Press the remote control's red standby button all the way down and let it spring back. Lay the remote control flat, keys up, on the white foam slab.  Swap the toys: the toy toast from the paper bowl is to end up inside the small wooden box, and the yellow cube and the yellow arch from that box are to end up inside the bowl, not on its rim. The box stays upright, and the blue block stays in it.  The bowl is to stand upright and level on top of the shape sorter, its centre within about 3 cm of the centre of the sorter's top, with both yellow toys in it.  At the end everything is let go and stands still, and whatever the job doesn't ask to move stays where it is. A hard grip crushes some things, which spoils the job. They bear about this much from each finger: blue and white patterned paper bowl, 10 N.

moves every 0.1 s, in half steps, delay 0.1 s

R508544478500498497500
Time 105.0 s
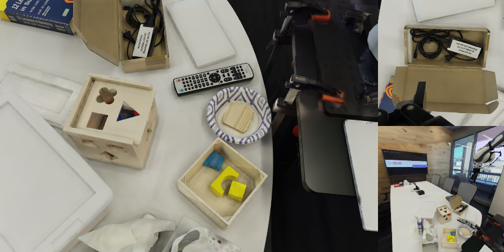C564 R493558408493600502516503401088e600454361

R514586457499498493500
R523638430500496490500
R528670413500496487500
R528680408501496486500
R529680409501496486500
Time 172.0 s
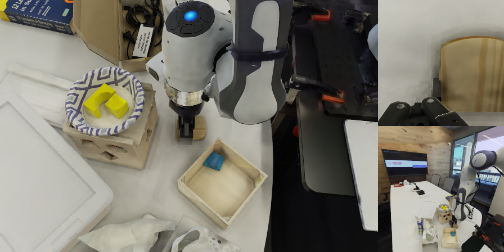C564 R497669332498600500499500400064e532501339

R507450505502500499460
R505404503
R508364501
R516340500502502496490
R528350487502510496490
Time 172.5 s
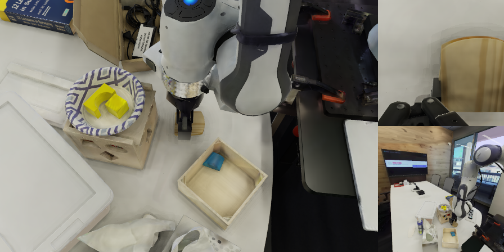C564 R496659332497600499499499400064e537493339

R538368474502518496490
R555404447502532496490
R563434426503544495490
R578472390503562495490
R587498365503576497490
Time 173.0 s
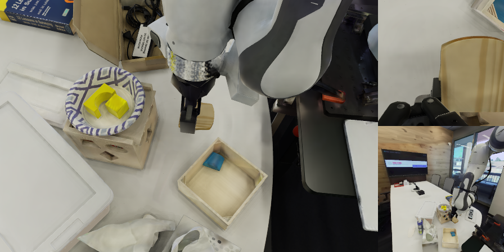C564 R501639323497600499483499402064e552476334

R589524353503582497490
R586540353503584497490
R560550390504568499490
R532558425504552502490
R497554471505528503490
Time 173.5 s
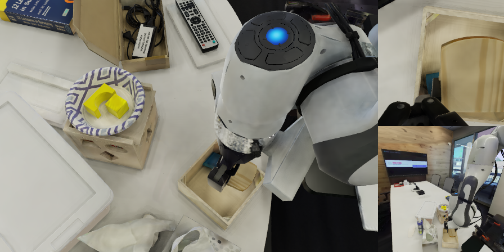C564 R519642296500600500441500419064e561477316

R477548503503512503490
R472534513503504503490
R475522507
R482514500
R485510494
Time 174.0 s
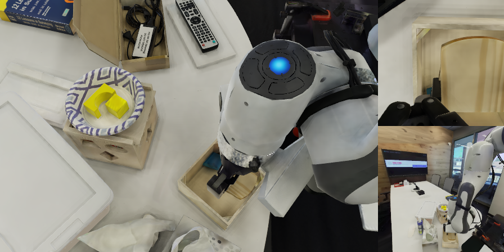C564 R519648296500600502434501424064e559482311

R487510493
R488510494
R489510496
R492508499
R496506501
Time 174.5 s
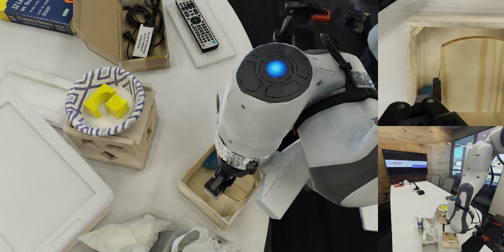C564 R518648295499600501435500424064e559483311

hold
hold
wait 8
R501528502500506500490
R500560503500510500490
R500578503500512500490
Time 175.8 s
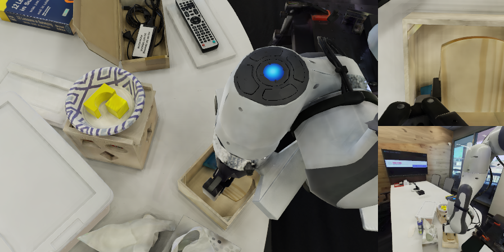C564 R517650295499600502434500424064e557485310

R500588500499512498490
R499572496499510498490
R499552493499506498490
R498536488
R500526487
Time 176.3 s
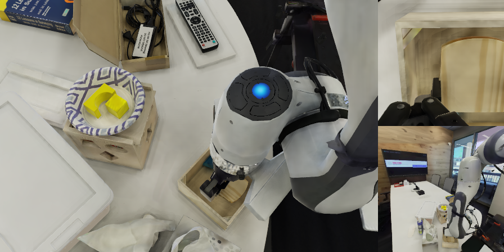C564 R517661297499600502432501427064e550493309

R503516487
R504510489
R504508492498502501514
R504506492498504501509
R505506493498504501509
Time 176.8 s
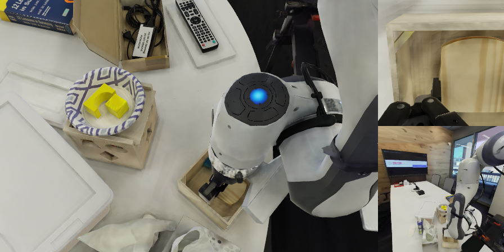C564 R517662296499600502432501427067e549495309

R506508495
R507464497
R509422495
R507382497
R513352500
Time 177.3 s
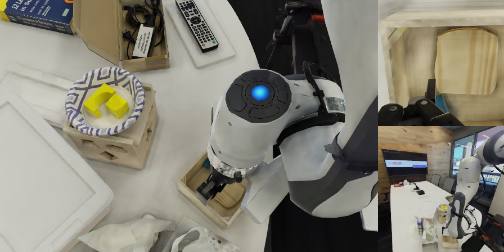C564 R515659296497600501431499428072e552492309

R518334506501500494516
R519328510501502494516
R521340514501504494513
R524354517501504494500
R530402514499502493500
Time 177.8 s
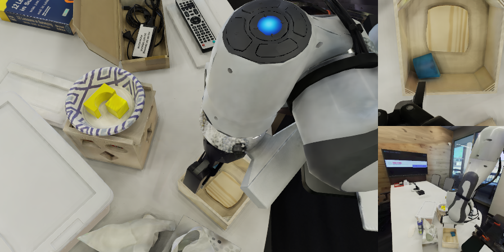C564 R511632296496600501432498427088e569473314

R533444512499502493500
R530476509501502494500
R525492508503502495500
R522496505503502495500
R518494503
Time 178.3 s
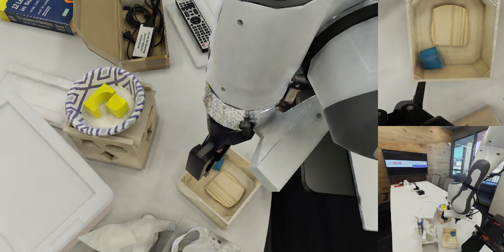C564 R512623298497600500431498427088e576466320

R514494501
R510492500
R506492501
R503494500
hold
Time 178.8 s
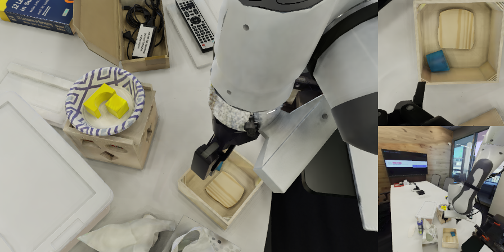C564 R515623298499600502431501428088e577465321

hold
hold
hold
hold
hold
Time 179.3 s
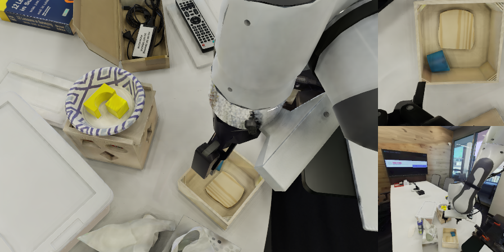C564 R515622298499600501431500428088e577465321

hold
hold
hold
hold
hold
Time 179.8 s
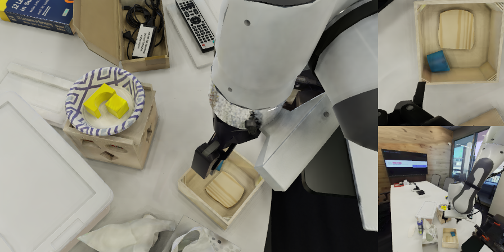C564 R515622298499600501431500428088e577465321

hold
hold
hold
hold
hold
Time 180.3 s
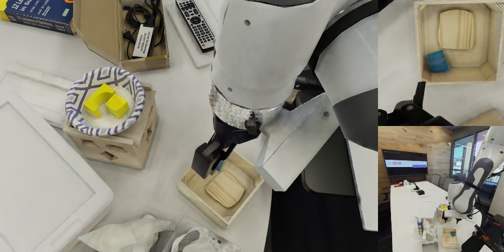C564 R515622298499600501431500428088e577465321

done
